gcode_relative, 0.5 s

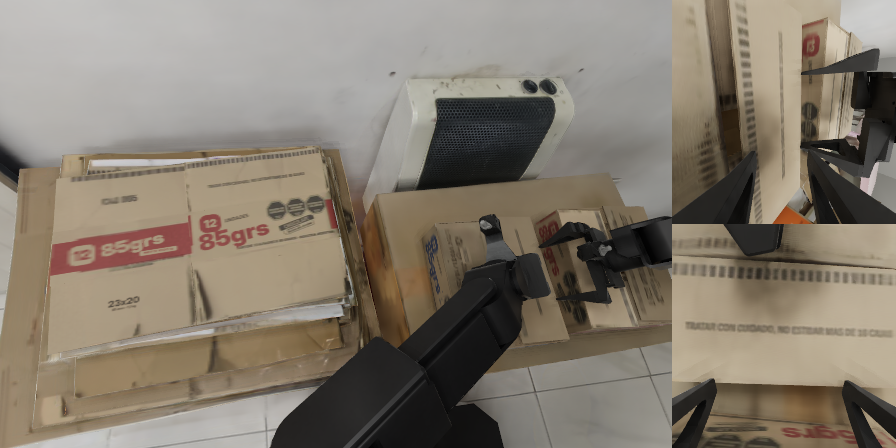R 453 -182 96, 1 56 -83, 100 1 1, 99. L 441 -85 135, 20 -72 -67, -3 -69 73, 39. Camera 315 322 733, 38 -15 -92, -12 -99 11

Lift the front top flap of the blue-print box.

T1 G91 G1 X0.0 Y0.0 Z0.0 A0.0 B0.0 C0.0 S99.8
T2 G91 G1 X1.4 Y-1.9 Z-4.7 A-5.4 B-0.1 C0.0 S40.0
